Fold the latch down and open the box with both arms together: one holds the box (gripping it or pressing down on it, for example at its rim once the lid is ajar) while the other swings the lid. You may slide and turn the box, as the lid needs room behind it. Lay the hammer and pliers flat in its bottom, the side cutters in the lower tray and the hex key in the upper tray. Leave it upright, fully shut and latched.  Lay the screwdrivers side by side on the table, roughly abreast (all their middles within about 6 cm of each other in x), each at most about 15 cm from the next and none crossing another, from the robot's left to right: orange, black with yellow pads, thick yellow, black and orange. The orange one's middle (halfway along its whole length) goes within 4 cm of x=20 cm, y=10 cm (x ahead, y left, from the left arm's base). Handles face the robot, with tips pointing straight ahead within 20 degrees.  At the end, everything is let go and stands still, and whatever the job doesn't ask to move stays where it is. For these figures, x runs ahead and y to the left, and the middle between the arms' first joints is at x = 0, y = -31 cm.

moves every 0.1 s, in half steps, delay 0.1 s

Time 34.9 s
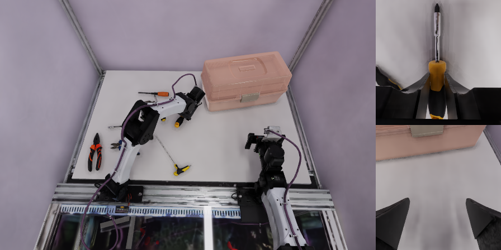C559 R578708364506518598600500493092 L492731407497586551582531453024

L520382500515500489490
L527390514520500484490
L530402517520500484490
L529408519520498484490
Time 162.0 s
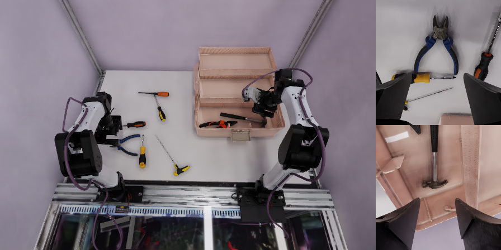C559 R584695391472590533522473594058 L416712366483599498492501600087

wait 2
L495526502502506501500
L488552503502512501500
L483578504502516501500
L479588515504520502500
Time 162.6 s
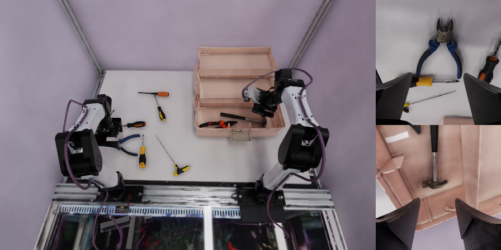C559 R584695391472590533522473594058 L415717364483598495493504600087

L481576524508518501500
L486562529513516501500
L489550530514512502500
L495548522512510503500
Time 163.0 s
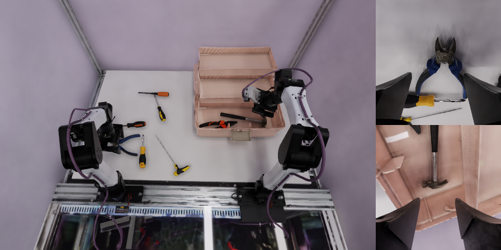C559 R584695391472590533522473594058 L413729364483599495498504600087

L497534518508506501500
L498516521508506501500
L498510519508504501500
L499508517508504501500
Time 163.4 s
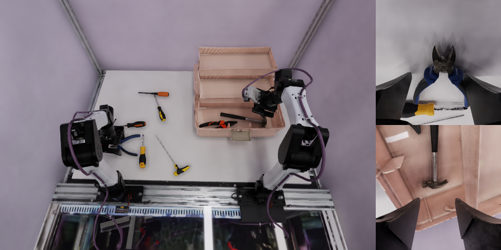C559 R584695391472590533522473594058 L412732364483599496500504600087

L499508517506504501500
L499508517506504501500
L498508514506504501460
L500508515506502501460
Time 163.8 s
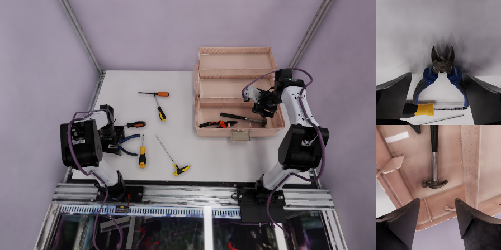C559 R584695391472590533522473594058 L412733365483599497500503600082

L501508509504502500460
L502506494498502499460
L504506491496502498460
L505506489496502500460
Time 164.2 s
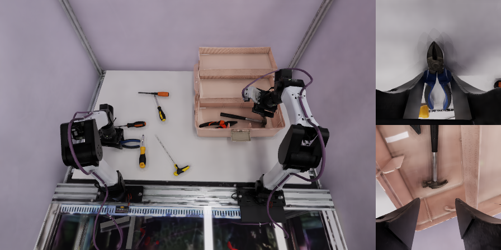C559 R584695391472590533522473594058 L412733368482598501501499600042

L504504491496502498460
L502504490496500498460
L500482489
L504460491
L506432492
L507406494
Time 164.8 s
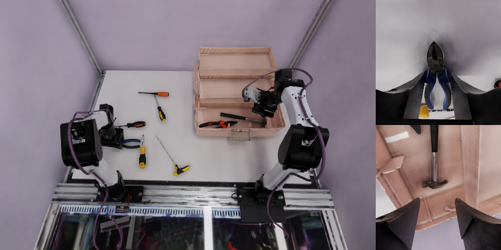C559 R584695391472590533522473594058 L412733367483598500501500600042

L507386505
L506376516508502501490
L504402510508500501490
L506432502
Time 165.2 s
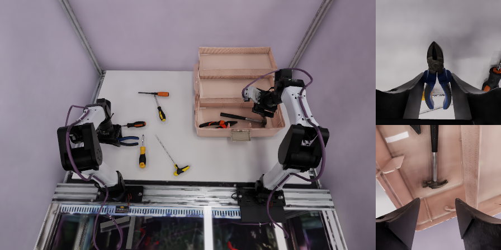C559 R584695391472590533522473594058 L412722367483599498501502600042

L505456498
L505462504
L503462512508502501490
L503462514510502502490
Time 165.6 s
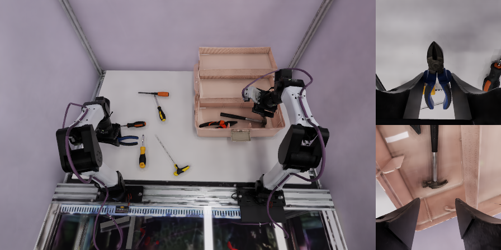C559 R584695391472590533522473594058 L413720365484599495501505600042

L502466516510502502490
L501474513510500502490
L501488507
hold
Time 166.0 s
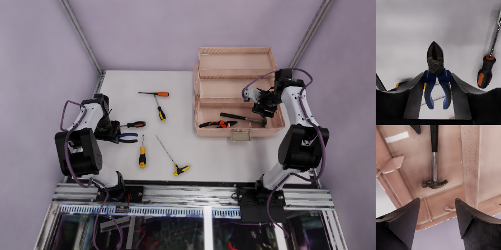C559 R584695391472590533522473594058 L413715367483598500501500600042

hold
hold
L499504502
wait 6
L527504507498508499490
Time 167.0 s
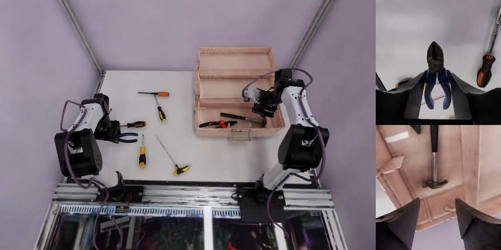C559 R584695391472590533522473594058 L413715367483598500501500600042

L557506515498516499490
L564506518498516499490
L572504524501518498490
L573500529503514499490
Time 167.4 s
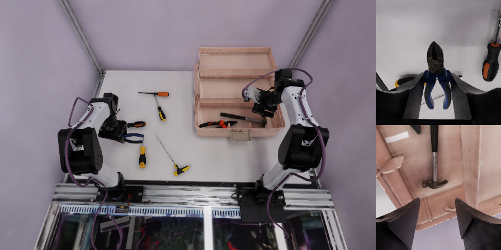C559 R584695391472590533522473594058 L422716368482598500511502599042

L582500533503518499490
L561500526503512499490
L561502526501512498490
L563502525503512499490
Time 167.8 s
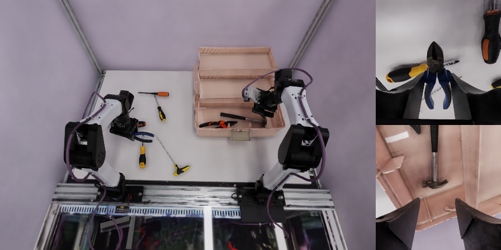C559 R584695391472590533522473594058 L432717371482598502520502598042

L582502533503516499490
L566500524502514496490
L563500525502512496490
L565500525502512496490
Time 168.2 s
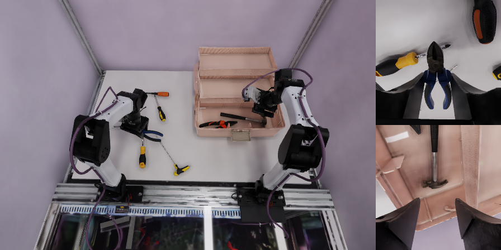C559 R584695391472590533522473594058 L443718374482598504529501596042

L583500531502518496490
L569502521501514498490
L567502517499514497490
L566502519499514497490
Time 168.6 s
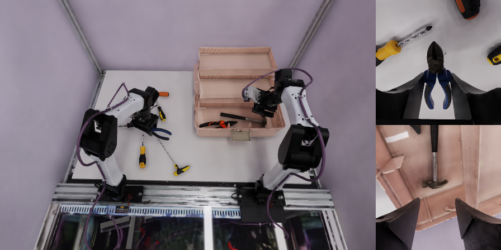C559 R584695391472590533522473594058 L454718378483598507538500593042

L580500525499518497490
L567500517499516497490
L563512511498514499490
L560520512496514498490
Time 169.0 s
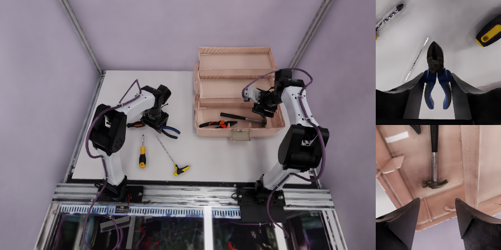C559 R584695391472590533522473594058 L465719382484598509546499589042

L563524516496514498490
L550544510498512499490
L526558505499506497490
L509558504
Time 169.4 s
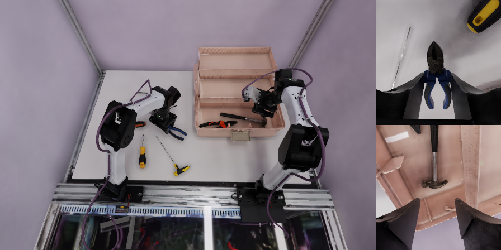C559 R584695391472590533522473594058 L473724384483598508552501585042

L499562502
L499548497
L499530497
L499516497
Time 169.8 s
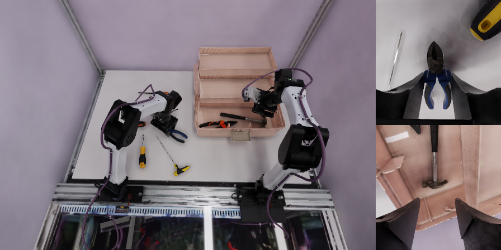C559 R584695391472590533522473594058 L474731384484598509552501585042

L499510497
L496510494496500498529
L495510491496500500529
L496506494496500498528
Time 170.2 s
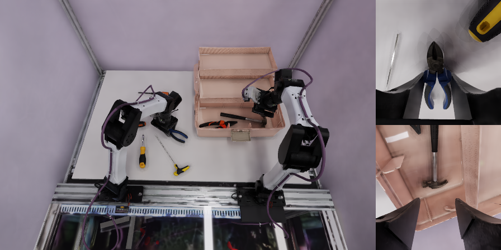C559 R584695391472590533522473594058 L474732384484598510552500585054

L498506495
L498504495
L500502496
hold
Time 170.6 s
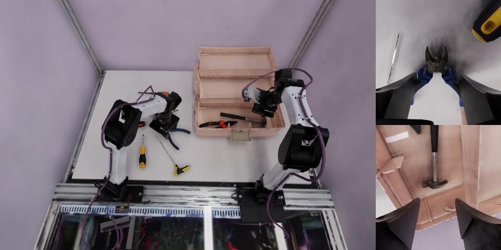C559 R584695391472590533522473594058 L474732384485598508552501585070

L499476497
L500450500
L501422503
L504396506
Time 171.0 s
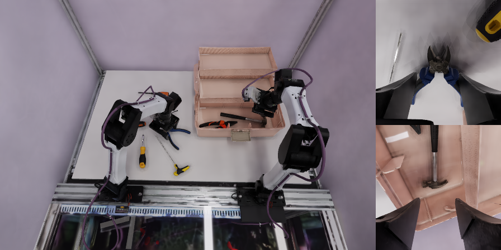C559 R584695391472590533522473594058 L474732383484599507552502585070

L502406505
L499428502
L495452496
L496466498
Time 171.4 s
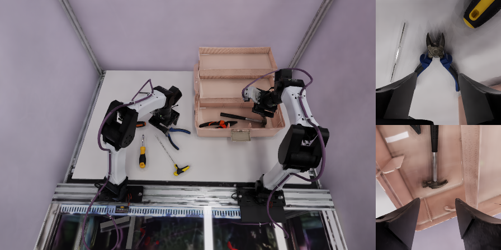C559 R584695391472590533522473594058 L475723384485599508552501585070

L498468504
L501468507
L501472507
L501476507
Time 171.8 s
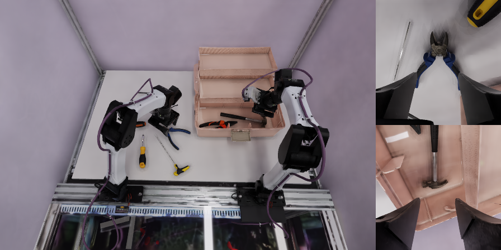C559 R584695391472590533522473594058 L475721383485599507552502585070

L500486504
L499494502
hold
L500504500
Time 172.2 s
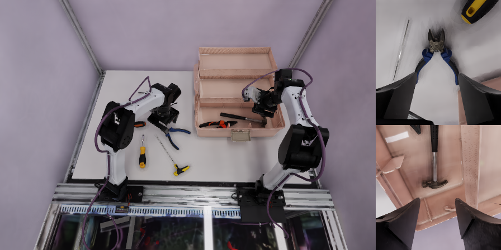C559 R584695391472590533522473594058 L475719384486599509553500585070

L500504500
L500504500
L500504500
L500504500
L500504500
L500504500
L500504500
R471494496502502501509 L485490500506498496500
R442488493503504503509 L470476498512498488500
R430484490503506503506 L463468495513498484500
R416472488507508505510 L458456495519498480500
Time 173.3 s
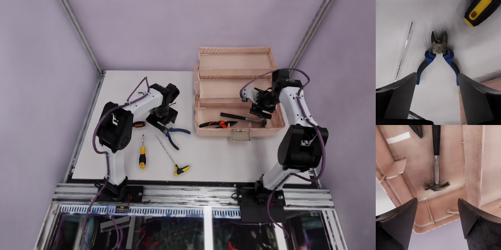C559 R579696391472591531522474594066 L472718383487599510552499586070

R419466487510512507510 L465452500522500479500
R417466486510514507508 L464458498523502477500
R435474490508514506500 L472472499517502481500
R433474493508514506507 L473472502519504482500
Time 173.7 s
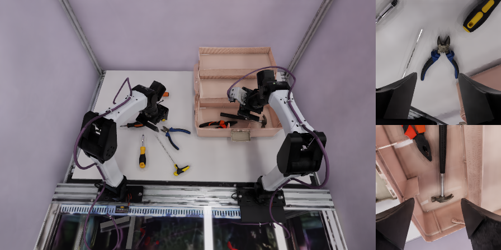C559 R566693388470589534524473593076 L464709382495598520548485586070

R432478495508516508507 L473470502520504483500
R419478492508516508505 L468468499523506482500
R431476493508512508500 L474470500520504484500
R433476493509514510500 L474466504523506486500
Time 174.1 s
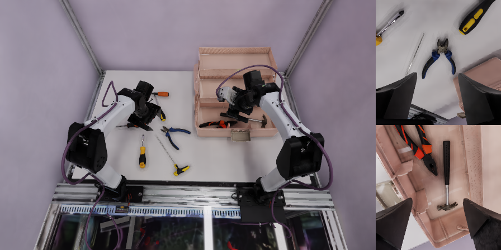C559 R552692386468588535528473592083 L456702381503595530545472585070

R432476495510516513500 L476468505523506486500
R420476494512516514500 L467470501526506485500
R428478496510512513500 L472472504523506488500
R427478497510514513500 L474468504526506489500
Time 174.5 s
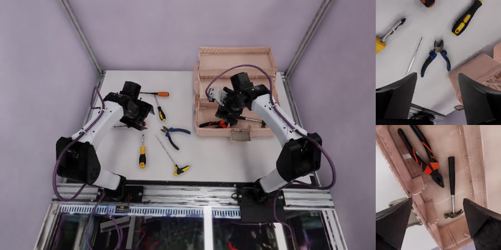C559 R542691384466587537532473591083 L451697380507592539543462582070

R428480500511516515500 L477466508527508492500
R416480499510516517500 L470468505530508491500
R424482500511512515500 L475472507525506493500
R426490501508512517505 L481474509525508493500
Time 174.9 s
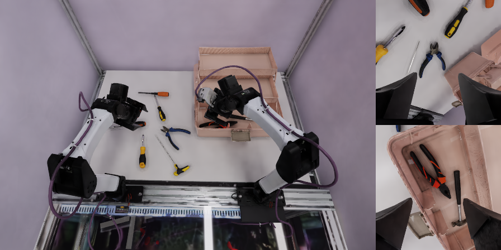C559 R529690381462583540537474589083 L444690379510585551541449576070

R424496505507514518505 L486478512522510494500
R412502504507514520500 L483480510524508495500
R422504504504512517500 L485482511521506496500
R420508503503512519500 L497488512517508496500
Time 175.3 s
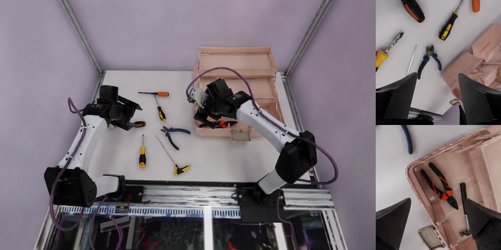C559 R519690380458580543542475587087 L440687379511581558541443572070

R419510507504514521500 L507496514510508498500
R407510504505514524500 L509504515505508498500
R419508502504510521500 L507506514505506498500
R420514505504510521500 L507508514505506498500
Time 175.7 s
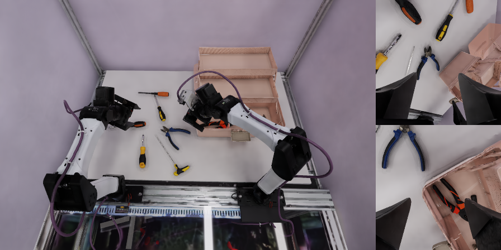C559 R506693377453577543546481586087 L440685379512579561541440569070

R421516508503512523500 L507506514505506498500
R409524505504512526500 L505506513503504497500
R420520503504508521500 L504504510
R426530506504508521500 L503504508
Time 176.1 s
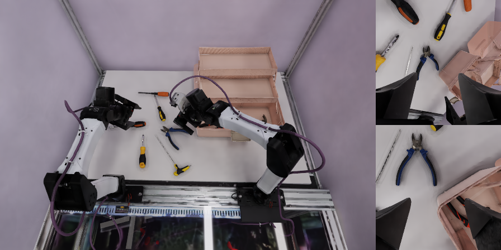C559 R497697376449574543550485585087 L440685380514577562542439567070

R434534511506510522500 L501504503
R434542511506510522500
R438540508505508519500
R448532510506506518500
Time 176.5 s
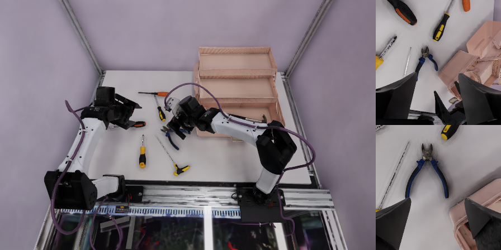C559 R489705375445572543553490584087 L441685381515577562542438566070

R461520516509506515500
R471516516510504513500
R477514514509504510500
R477512512507502509500
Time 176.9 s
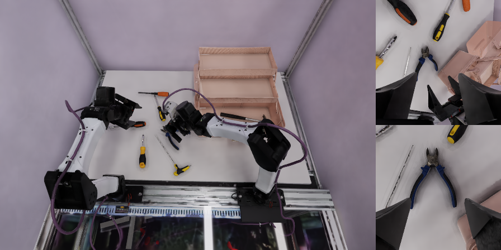C559 R485711375443570544555493583087 L441685381515577562542438566070

R478510510508502508500
R479510508508502508500
R482510507506502507500
R482510507506502507500
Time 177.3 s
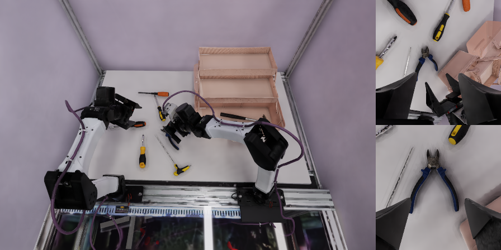C559 R484714375442568544555493583087 L441685381515577562542438566070

R483504508506502507500
R486500507507502505500
R488498508507502505500
R488496508507502505500
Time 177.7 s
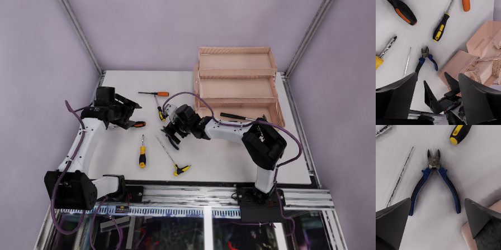C559 R483715375441568544555494583087 L441685381515577562542438566070

R489496506505502504500
R489496506506502502500
R491496507
R493496506
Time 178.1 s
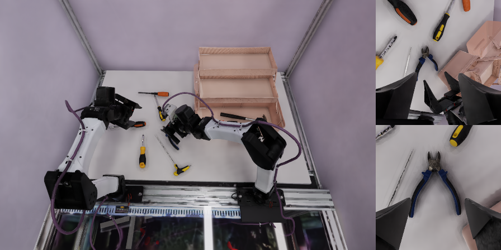C559 R482715375441567545556493583087 L441686381515577562542438566070

R496496505
R498496504
R499496502
hold
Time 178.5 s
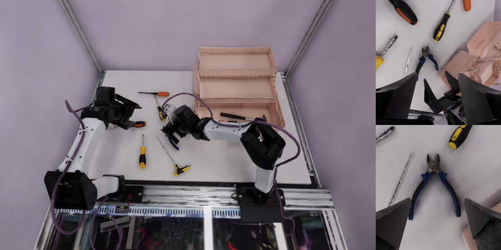C559 R482715376441566547556492582087 L441686380515577562542439567070

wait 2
R485518509500498500500
R470540520500496500500
R458558528500494500500
R449558533501492503500
R453538528504492506500
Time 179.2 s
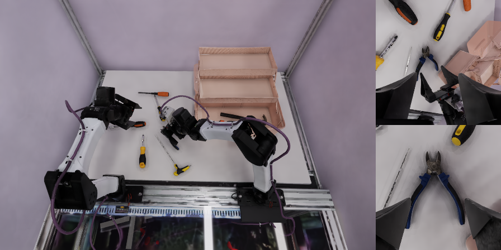C559 R480724378443569545556493582087 L441686380515577562542439567070

R459520526507494509500
R475532518507496505500
R482532512506496502500
R485512511506496502500
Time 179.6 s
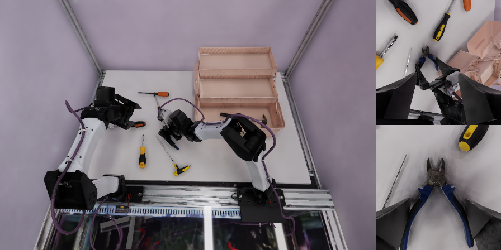C559 R475731380441567544555494583087 L441686380515577562542439567070

R493508506504496500500
R499510502
R500510500
R502510501
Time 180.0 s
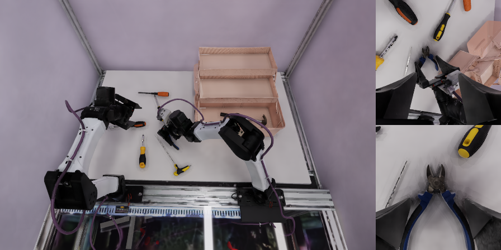C559 R474731381439565546555494583088 L441686380515577562542439567070

R503510499
R503510499500496496460
R503510499500496496460
R503510499500498496460
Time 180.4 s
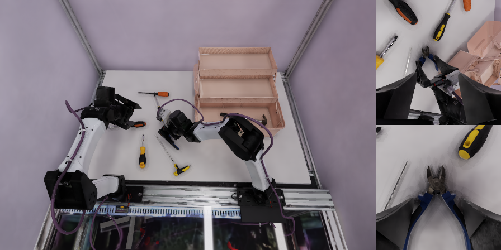C559 R473731381438564545554493584064 L441686380515577562542439567070

R507512499498500495460
R509510499497502497460
R507508499497502497460
R507508499497502497460
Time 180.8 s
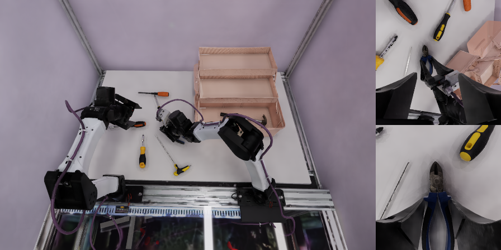C559 R473731381438564545553492584042 L441686380515577562542439567070

R508508497497500497460
R510488498
R511466494
R514442488
R520420484
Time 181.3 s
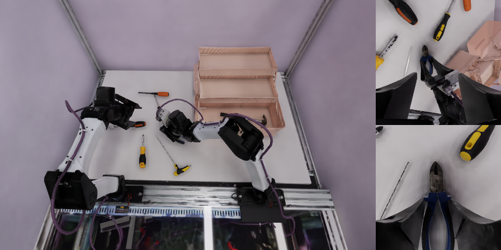C559 R473731381439566544553492584042 L441686380515577562542439567070

R526402479
R526382480502500505490
R509384493509500515490
R497394503512500518490
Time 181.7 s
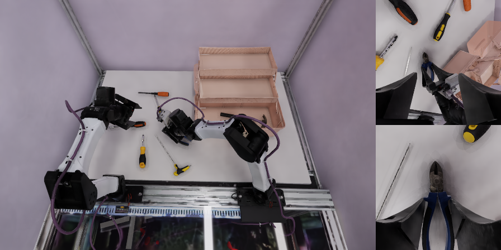C559 R479728377445573540552493585042 L441686380515577562542439567070

R487414510514500519490
R487432510512500518490
R486434512512500518490
R484430513514500519490
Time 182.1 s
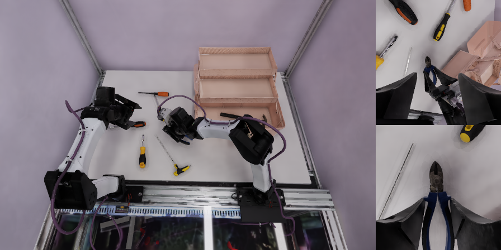C559 R480724376445573540552493585042 L441686380515577562542439567070

R484432513512500518490
R484438513512500518490
R486456512509500515490
R492480509505502509490
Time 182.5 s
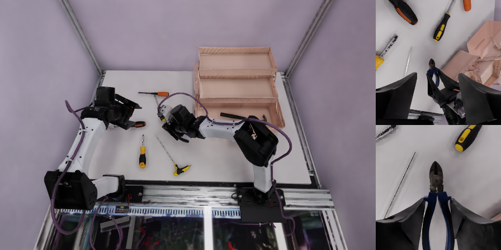C559 R478717377441568543553492585042 L441686380515577562542439567070

R498502504
R503512499
R502514496
R501510498
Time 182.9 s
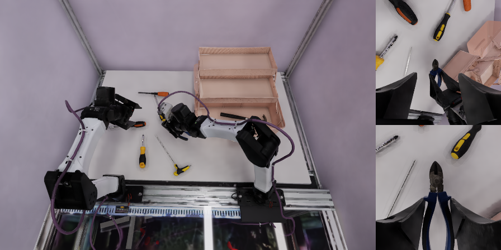C559 R478715378439565545553492584041 L441686380515577562542439567070

R501510498
R501510498
R499510497
R501508498
R501508498
R499508497
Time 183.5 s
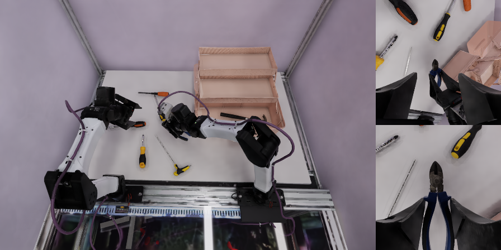C559 R478715378439565545554492584041 L441686380515577562542439567070

R499472506
R500436515
R504392528499498497490
R504350543
R519338558504494500490
R540346560503490497490
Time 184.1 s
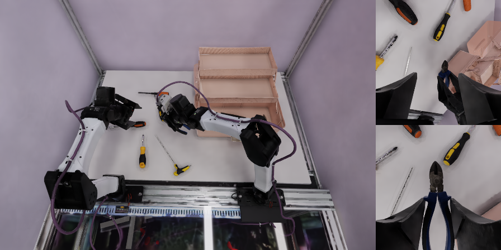C559 R477703383439565546556493583041 L441686380515577562542439567070

R563374566501486492490
R578398572500484489490
R577432565498484488490
R571464554497482488490
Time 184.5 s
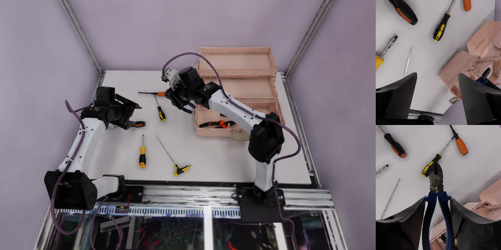C559 R487678400438561550556490582041 L441686380515577562542439567070

R563484540495480487490
R538492518496480490490
R541486522500480496490
R546480526503480497490
